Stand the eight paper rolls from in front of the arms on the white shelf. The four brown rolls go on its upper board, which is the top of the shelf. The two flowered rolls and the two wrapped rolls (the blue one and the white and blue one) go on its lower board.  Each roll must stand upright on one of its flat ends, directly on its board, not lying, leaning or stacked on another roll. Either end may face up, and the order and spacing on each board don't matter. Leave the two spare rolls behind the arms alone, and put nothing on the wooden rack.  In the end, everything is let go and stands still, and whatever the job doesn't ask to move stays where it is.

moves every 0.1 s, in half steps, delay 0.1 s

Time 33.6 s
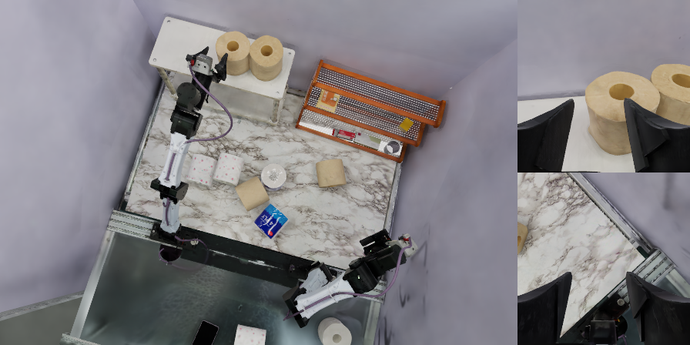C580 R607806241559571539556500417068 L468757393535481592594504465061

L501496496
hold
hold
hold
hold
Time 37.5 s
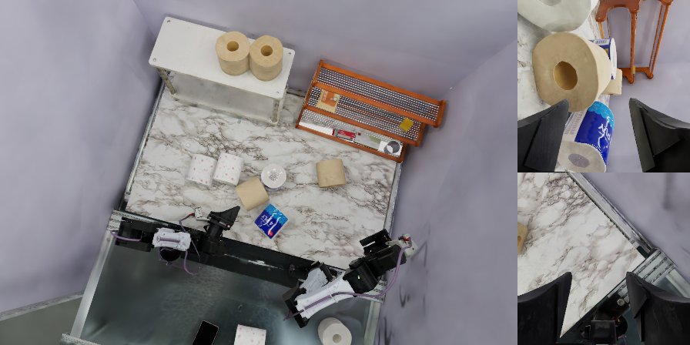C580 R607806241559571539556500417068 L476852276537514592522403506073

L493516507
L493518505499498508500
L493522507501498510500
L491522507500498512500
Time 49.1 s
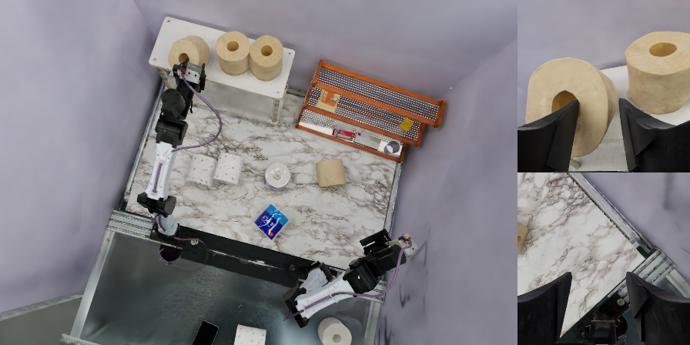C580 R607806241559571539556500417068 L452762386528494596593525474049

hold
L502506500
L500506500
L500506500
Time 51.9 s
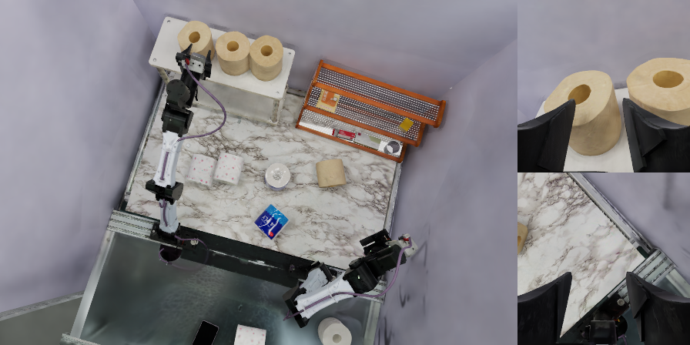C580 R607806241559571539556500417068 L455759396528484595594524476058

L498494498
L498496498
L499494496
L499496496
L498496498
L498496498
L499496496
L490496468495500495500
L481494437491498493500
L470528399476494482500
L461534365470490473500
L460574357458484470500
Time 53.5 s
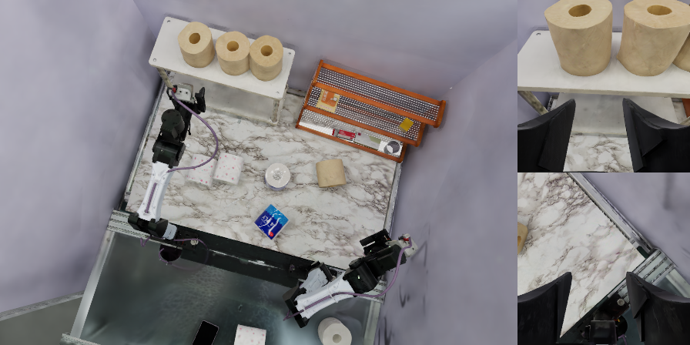C580 R607806241559571539556500417068 L448775368520510598598502480058

L465656378444484496500
L465644368447490502500
L461638363450492509500
L462634359451498515500
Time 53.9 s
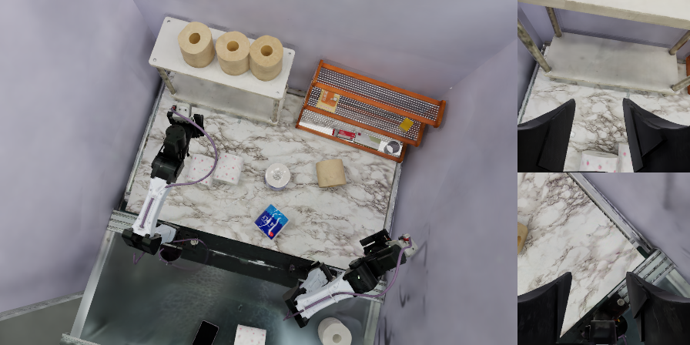C580 R607806241559571539556500417068 L444795351515534593599495486058

L465634355453502519500
L469632354454506522500
L471630352456508522500
L477626355461508519495
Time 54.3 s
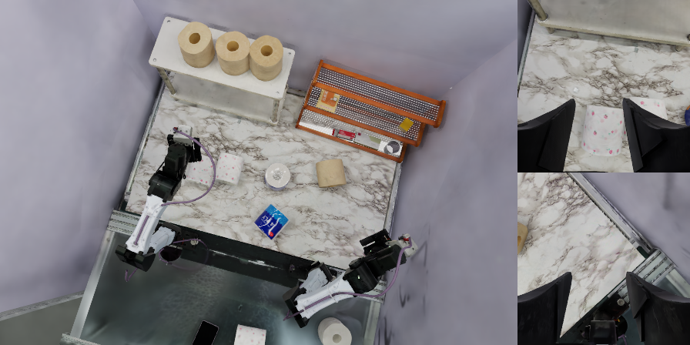C580 R607806241559571539556500417068 L440811331514552584599499485058

L478624357465508515495
L483630368472508512500
L485632379476506509500
L494640406481504505500
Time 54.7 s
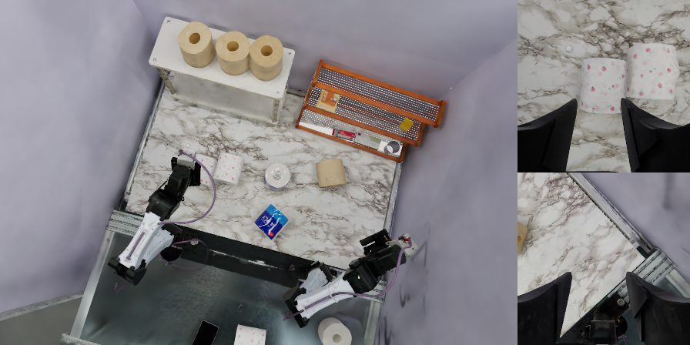C580 R607806241559571539556500417068 L440826311516563576597502477053

L498644429486504502500
L501638464492502503500
L503624490496502499500
L499602506498500502500
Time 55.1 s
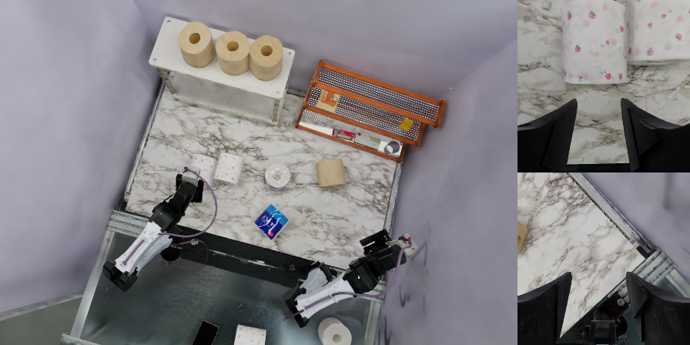C580 R607806241559571539556500417068 L439847299519569570596502473053

L493586509495498503500
L495556507
L495538505
L498522502
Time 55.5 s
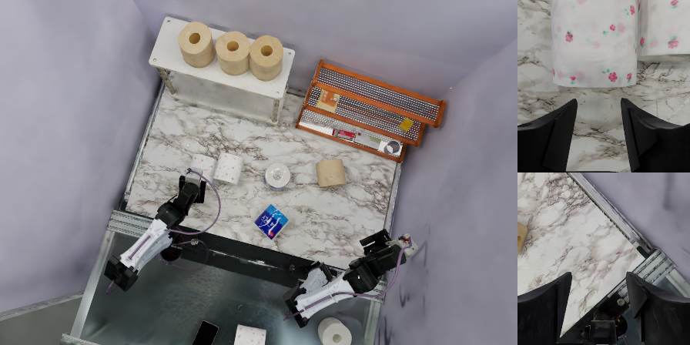C580 R607806241559571539556500417068 L439858299517570569597502474053

L496520497
L495522495
L493524493495502503500
L493522493495502503500
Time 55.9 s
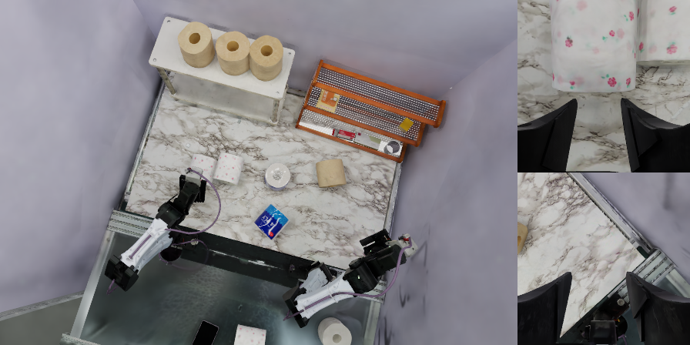C580 R607806241559571539556500417068 L439858300517569570597502475053

L495514493
L498506498
hold
hold
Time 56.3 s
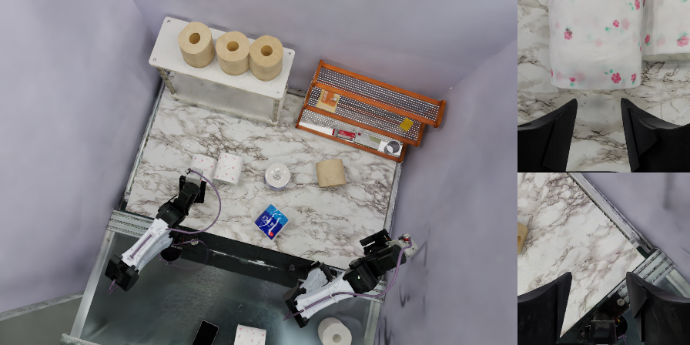C580 R607806241559571539556500417068 L438860299517571569596503474053

hold
hold
L504510515
L508520529
L511518548
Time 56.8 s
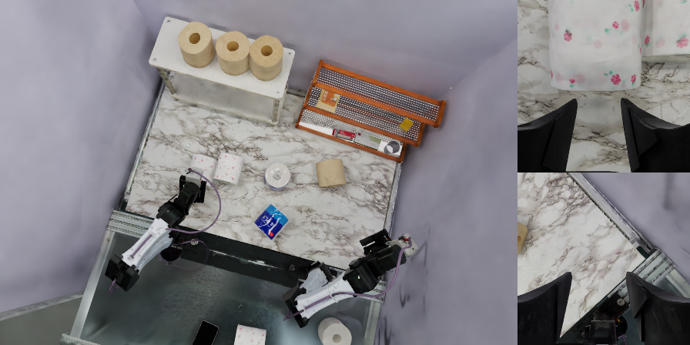C580 R607806241559571539556500417068 L439861300516571569596503474053

L518510559
L522494568
L529478575509504495500
L534462586513504492500
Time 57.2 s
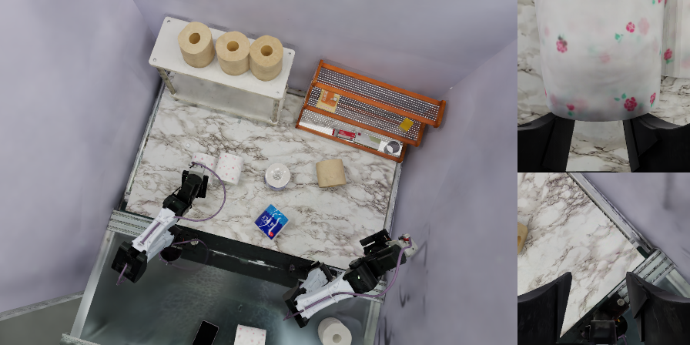C580 R607806241559571539556500417068 L438868305512576563597505475053

L539452593516504490500
L537456592516502490500
L535460590513502492500
L534462588513502494500
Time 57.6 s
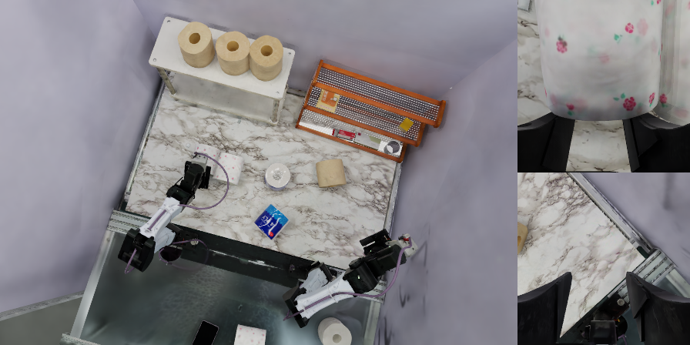C580 R607806241559571539556500417068 L441868315513576564597505475053

L532464588513502494500
L532462588513502494500
L532464588511502494500
L530464583511502494500
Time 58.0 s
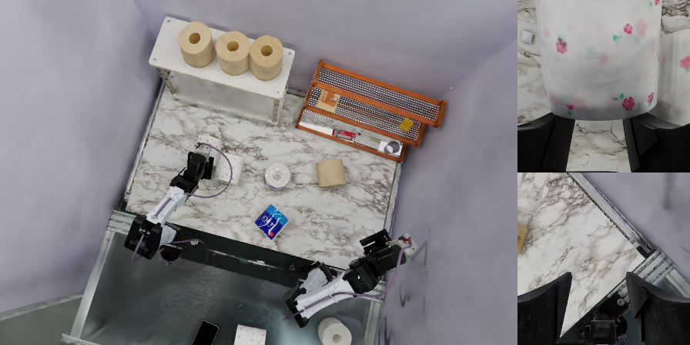C580 R607806241559571539556500417068 L444867325513575564597505475053

L529466581511502494500
L524468560511502494500
L518468541511502496500
L512464512509502495500
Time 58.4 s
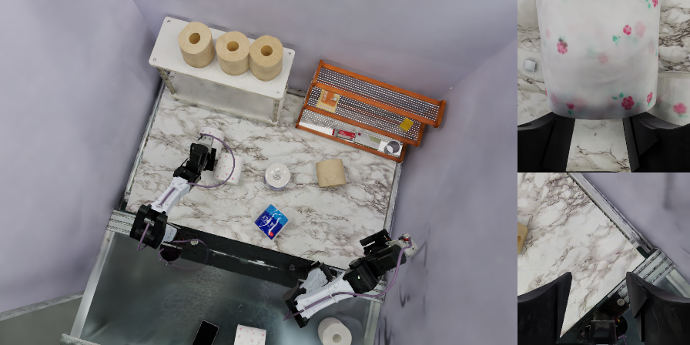C580 R607806241559571539556500417068 L446867333514575565597504474053

L507460493509502495500
L500436462502516498500
L494416432495528503500
L487422407495570509500
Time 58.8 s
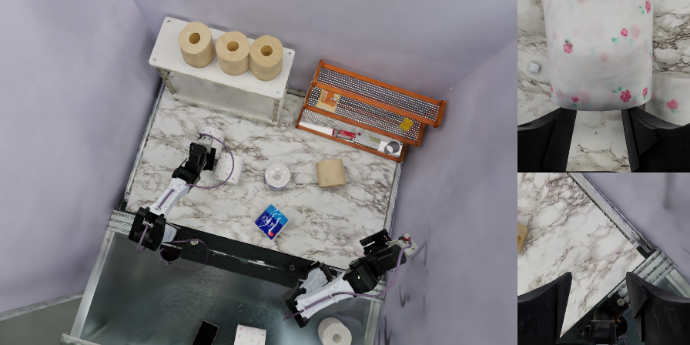C580 R607806241559571539556500417068 L446862332516573566596504472053

L487438395496604514500
L489452426512618512500
L497462451527620508500
L506456485546614505508
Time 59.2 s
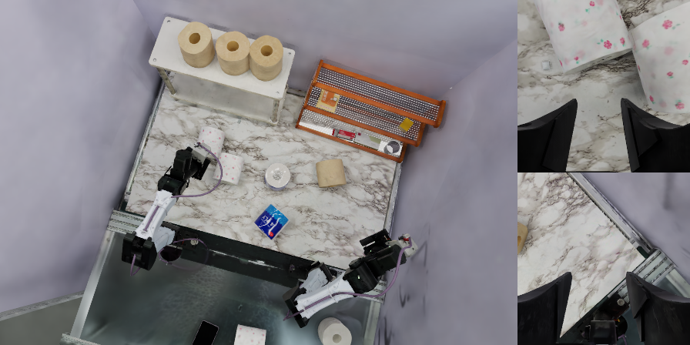C580 R607806241559571539556500417068 L442851323537571560579510439053

L511440508560610503507
L511426524575604501511
L509418534587602499506
L508430531597598498509
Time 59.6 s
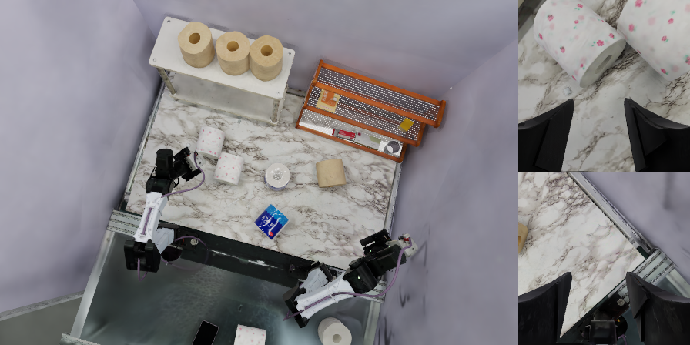C580 R607806241559571539556500417068 L437846324560560553545530416063

L505448523602598497505
L503482508606588495506
L501508496608580492500
L507522491610566496500
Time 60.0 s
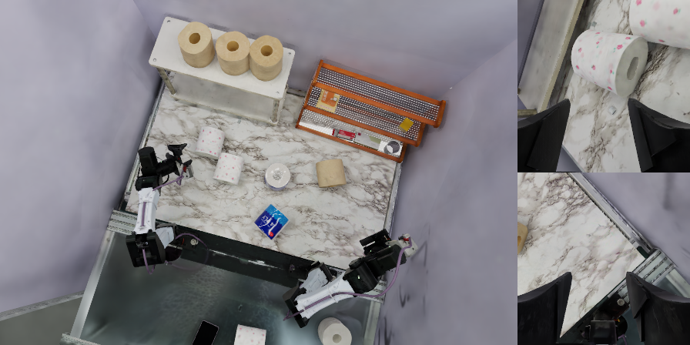C580 R607806241559571539556500417068 L431845328579539548514565425071

L512516498613556500500
L526498502608542508500
L531484507599534513500
L539482498575526511500
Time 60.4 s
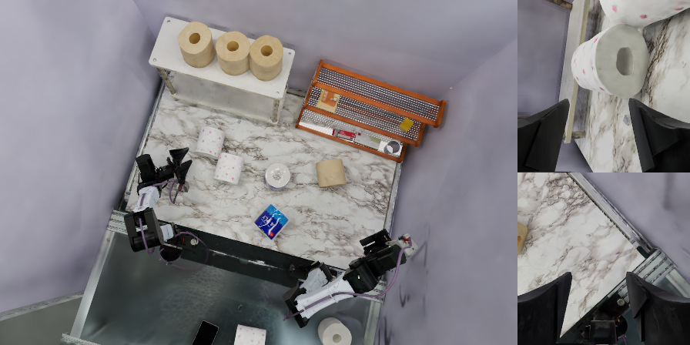C580 R607806241559571539556500417068 L430856327588521543500590457072

L544486490551522508500
L546490491530518502500
L541492496516514498500
L532490505507508497500
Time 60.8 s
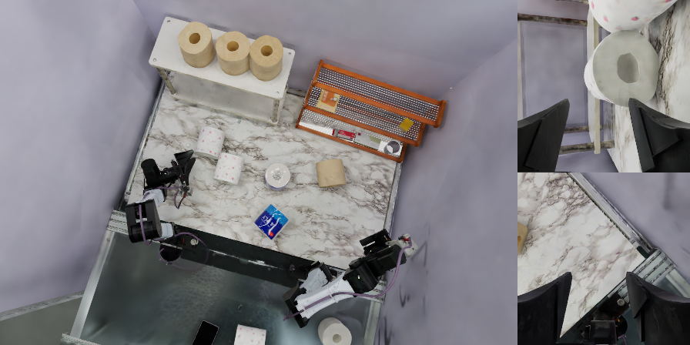C580 R607806241559571539556500417068 L435857327590515541492598482072

L523492505501506496500
L518496503497504495500
L510502501492502497500
L508508499490500497500
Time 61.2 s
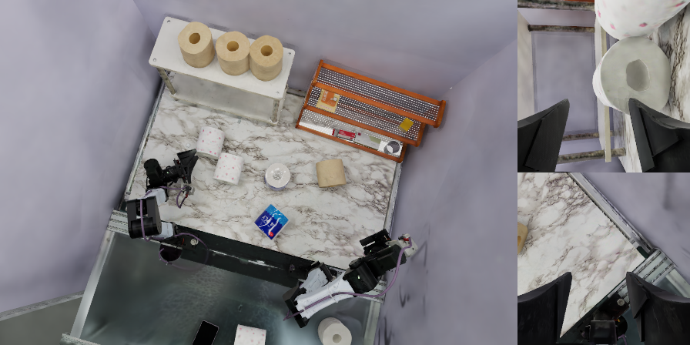C580 R607806241559571539556500417068 L437855328591512539491599489072

L508508497488500496500
L508508497488500496500
L508510497488502496500
L507508497490502497500
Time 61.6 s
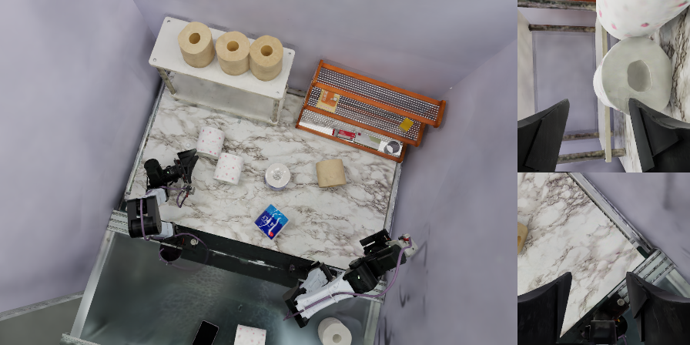C580 R607806241559571539556500417068 L438855328591512539492599488072

L502508498492500499500
L502504498494500499500
L500504500
hold
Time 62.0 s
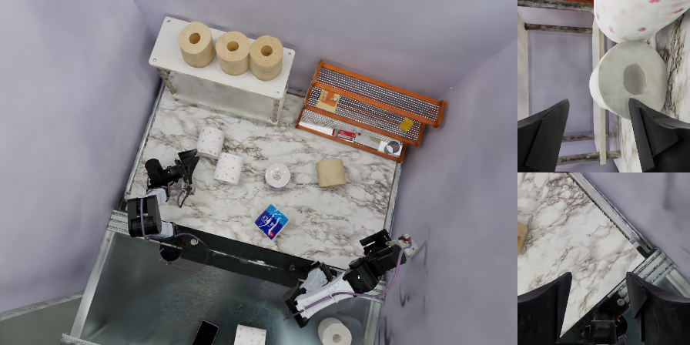C580 R607806241559571539556500417068 L438856327592513538493599484072

hold
L500496502
L500494502
L499494504
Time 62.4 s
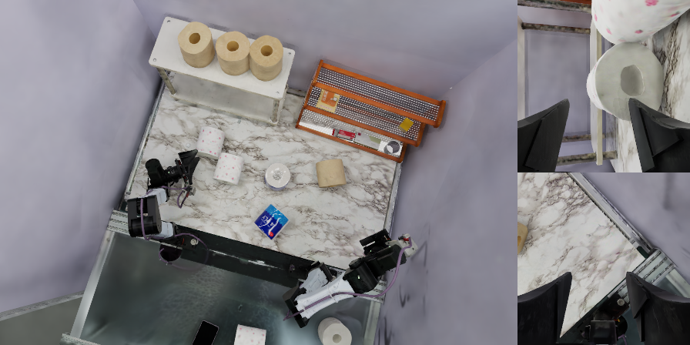C580 R607806241559571539556500417068 L438856327592513538493598483072

L500494502
L500494502
L516500500
L533506499
L538508504
L533514507
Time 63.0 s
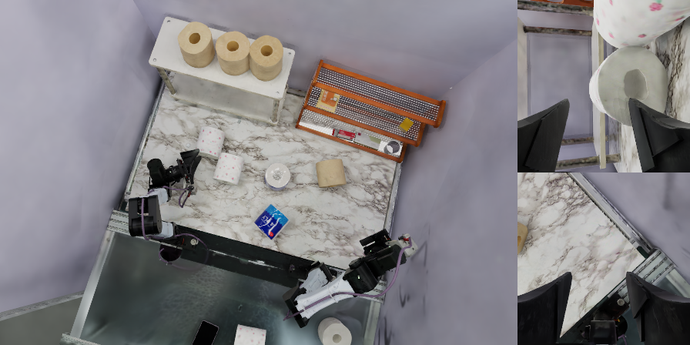C580 R607806241559571539556500417068 L441856327592513537492598485072

L519512511
L510508512
L514504514
L519506519
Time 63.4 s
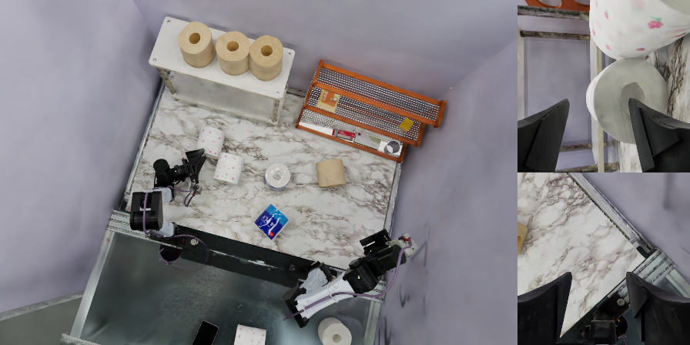C580 R607806241559571539556500417068 L445857328592513537492598484072

L530504527
L533502535
L526494540
L516492541504496499500
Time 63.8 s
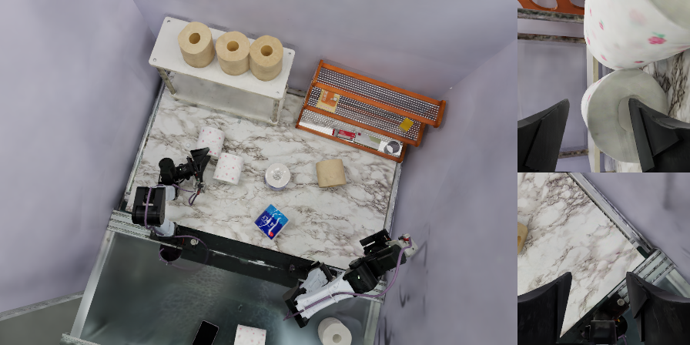C580 R607806241559571539556500417068 L450859331592514536492598482072

L506492531504494499460
L501494522504496499460
L500496512504498499460
L503492508504500499461
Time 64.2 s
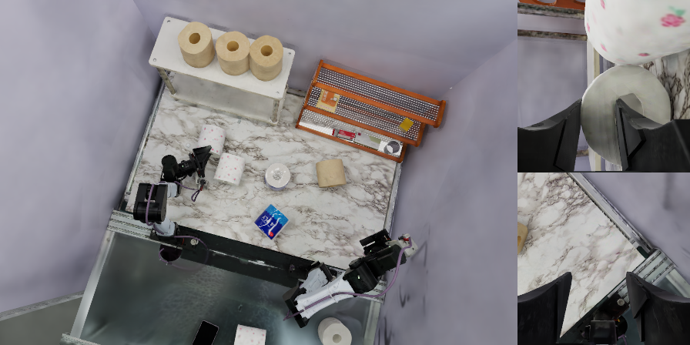C580 R607806241559571539556500417068 L451859334592514537492598482037

L503492508504500499465
L503492508504500499467
L503494507504500499468
L501494504504500499468
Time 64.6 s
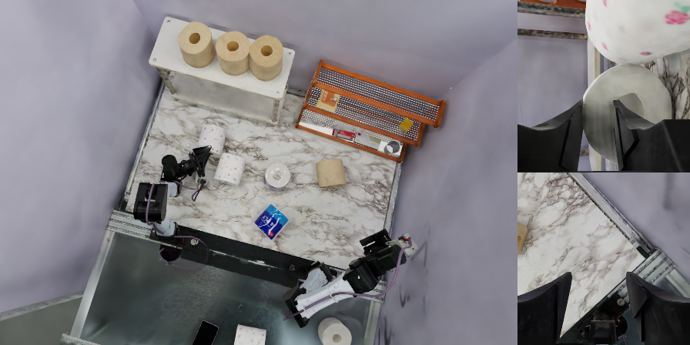C580 R607806241559571539556500417068 L451859335592514538492598482032

L502474502
L500452502
L500418502
L500388500
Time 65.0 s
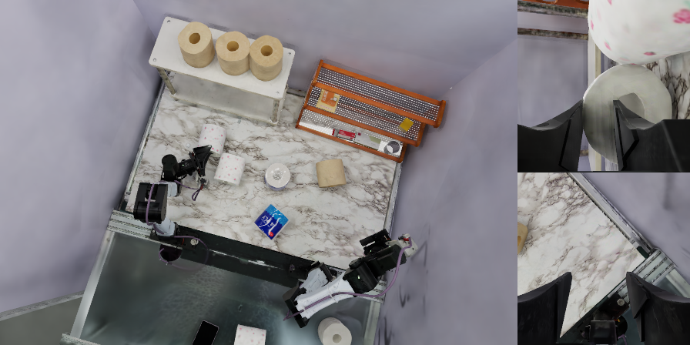C580 R607806241559571539556500417068 L452857335592514538493598481032

L500394500
L500424498
L499474494493500503490
L499502494490500503490
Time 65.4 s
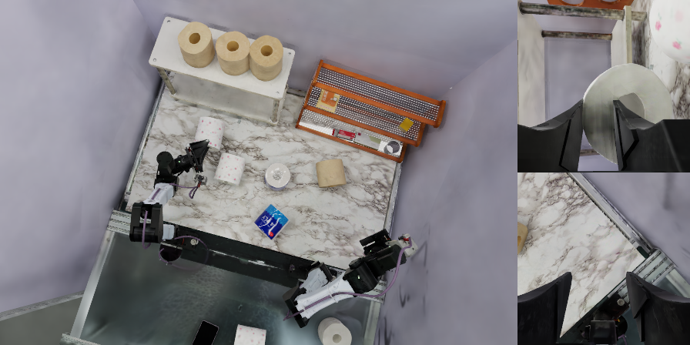C580 R607806241559571539556500417068 L452841336592511539494599487032

L499504494493500503490
L499492496
L500484498506500501490
L500480500508500501490
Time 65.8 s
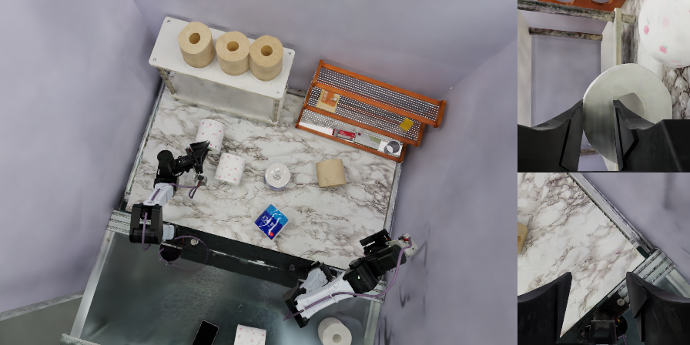C580 R607806241559571539556500417068 L452844335591514538493598480032

L500478500510502501490
L500484500508502501490
L500490500506502501490
hold
